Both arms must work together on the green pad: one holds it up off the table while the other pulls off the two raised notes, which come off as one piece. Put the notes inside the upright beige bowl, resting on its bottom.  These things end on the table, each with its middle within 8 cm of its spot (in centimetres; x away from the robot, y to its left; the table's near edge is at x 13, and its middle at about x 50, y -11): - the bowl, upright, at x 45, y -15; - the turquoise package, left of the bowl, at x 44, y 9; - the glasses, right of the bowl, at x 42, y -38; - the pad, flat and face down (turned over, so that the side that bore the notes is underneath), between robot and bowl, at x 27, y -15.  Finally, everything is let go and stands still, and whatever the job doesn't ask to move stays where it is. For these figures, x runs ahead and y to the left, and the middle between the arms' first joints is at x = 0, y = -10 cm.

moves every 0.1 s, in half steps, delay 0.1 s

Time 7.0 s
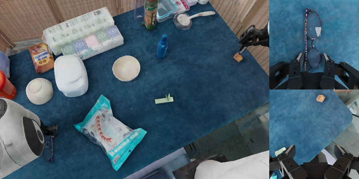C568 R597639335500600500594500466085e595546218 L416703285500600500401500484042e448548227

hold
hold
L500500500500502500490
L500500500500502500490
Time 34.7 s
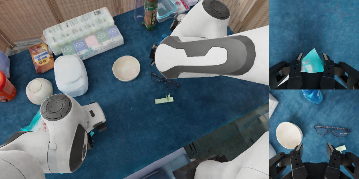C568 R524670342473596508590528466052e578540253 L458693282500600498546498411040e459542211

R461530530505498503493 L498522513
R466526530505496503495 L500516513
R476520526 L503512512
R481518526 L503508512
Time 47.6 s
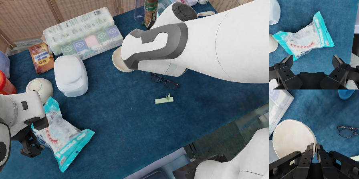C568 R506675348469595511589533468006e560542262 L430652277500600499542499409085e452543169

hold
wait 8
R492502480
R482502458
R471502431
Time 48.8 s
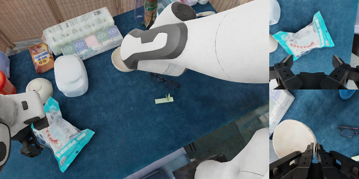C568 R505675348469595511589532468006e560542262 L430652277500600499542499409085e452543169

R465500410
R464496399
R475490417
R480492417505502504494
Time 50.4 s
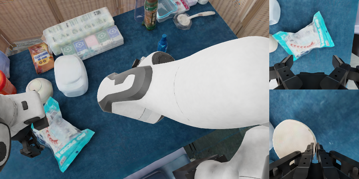C568 R493688318468594509588533466006e551543257 L430652277500600499542499409085e452543169

R505528509506498496494
R506524510505498498494
R506524510505498498494
R507524508505498498494
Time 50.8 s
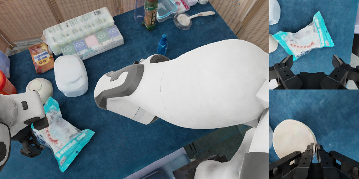C568 R492691318469595509588532466006e547545258 L430652277500600499542499409085e452543169

R507520508
R507514508
R508510506505498498514
R508508506505498498508
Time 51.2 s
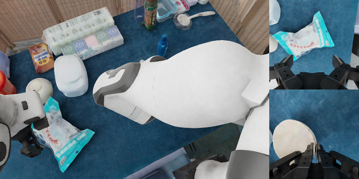C568 R492693319469595509589532467006e545546258 L430652277500600499542499409085e452543169

R509506504504498500508
R509506504
R509506504
R506506505
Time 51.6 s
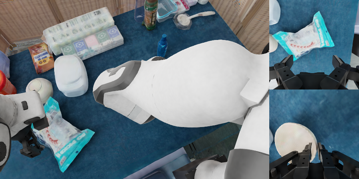C568 R493693319468594510588533467014e544546259 L430652277500600499542499409085e452543169

R503504504
hold
hold
hold
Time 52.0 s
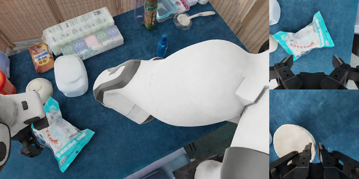C568 R493694320469594511589533468014e544546259 L430652277500600499542499409085e452543169

hold
R501498498500502500524
R501498498500502500524
R501498498500500500521
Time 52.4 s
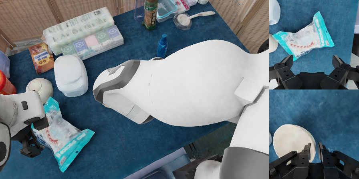C568 R493694320469595511589533468021e544546259 L430652277500600499542499409085e452543169

R501498498500500500513
hold
hold
hold
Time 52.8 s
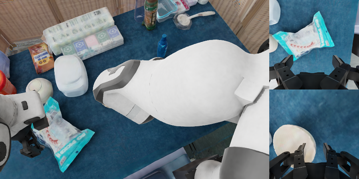C568 R493694320469595511589533468038e544546259 L430652277500600499542499409085e452543169

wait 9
R499482497
R499464497
R500430496
R503400495
R522390491496498500500
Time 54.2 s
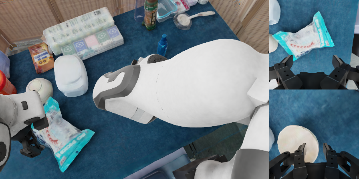C568 R492688321471595512590531470038e550544258 L430652277500600499542499409085e452543169

R543388485495494497500e681464451
R577422484493486492506e659474455
R609454486492480485506e634482458
R621480489493478481500
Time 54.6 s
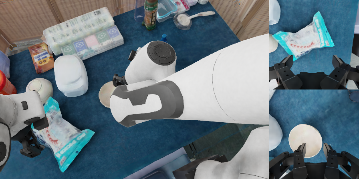C568 R497677322474596510593528477044e566540254 L430652277500600499542499409085e452543169

R618500490494478480500
R611510491493476479500
R599514492494476480500
R601514497494472480507
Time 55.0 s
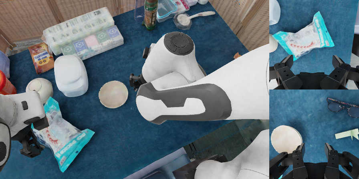C568 R511677321481598506597519486044e575540251 L430652277500600499542499409085e452543169

R600514499494472480507
R586510501494476484505
R578508500496478485500
R570506498495480487500
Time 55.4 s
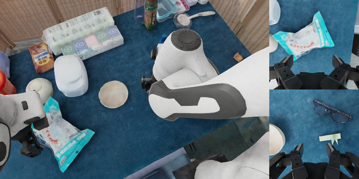C568 R523679322490599503599510497051e577540250 L430652277500600499542499409085e452543169

R563506497495482487500
R553502496495486491500
R547502498497488492500
R546502497496490494500
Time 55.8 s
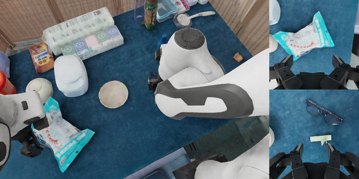C568 R529680322495600502600505505051e578540249 L430652277500600499542499409085e452543169

R544502497496490494500
R544502497496490494500
R539500497496492494500
R539500497496492494500
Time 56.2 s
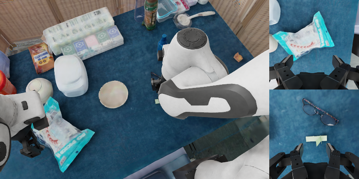C568 R532681322497600502600503508051e579540249 L430652277500600499542499409085e452543169

R539500497496492494500
R535500497496494494500
R530500497495496496500
R526498497497496496500
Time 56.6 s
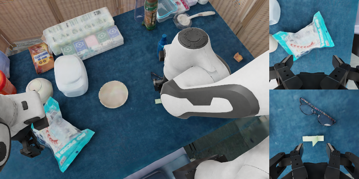C568 R534681322499600501599501511051e579540249 L430652277500600499542499409085e452543169

R524498496
R524498496
R524498496
R520498496
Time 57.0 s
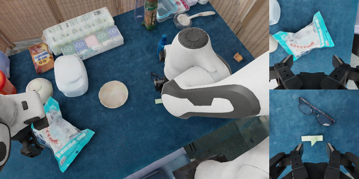C568 R535681322500600501599500511051e579540248 L430652277500600499542499409085e452543169

R512498497
R505498498
hold
hold
